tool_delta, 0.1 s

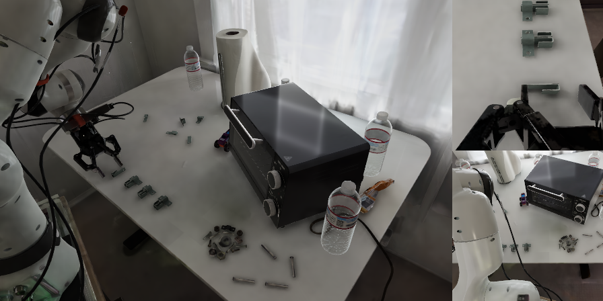R -418 627 730, 54 68 -49, -67 0 -74, 60. Camera 647, -5 62 78, 100 9 0

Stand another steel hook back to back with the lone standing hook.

R502499491501500500499
